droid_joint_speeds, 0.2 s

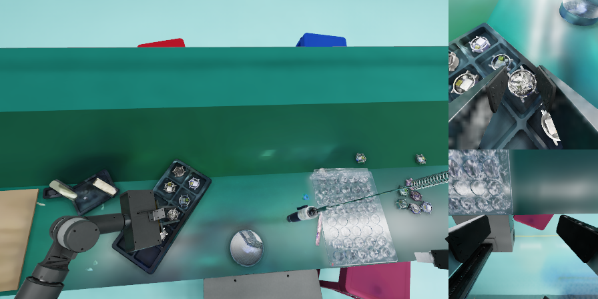R joints 134 -68 62 114 56 -137 -125, 286 -411 129, -3 0 -100, -1 -100 0, 86. L joints -115 -48 124 -83 -86 66 69, 459 352 48, 14 -66 -74, -98 -20 -1, 36. Camera 373 240 821, 36 -8 -93, -7 -100 6

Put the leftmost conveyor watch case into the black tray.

[0.00, 0.00, 0.00, 0.00, 0.00, 0.00, 0.00, 0.00, 0.00, -0.01, -0.04, 0.12, -0.07, 0.06, 0.18, 0.65]
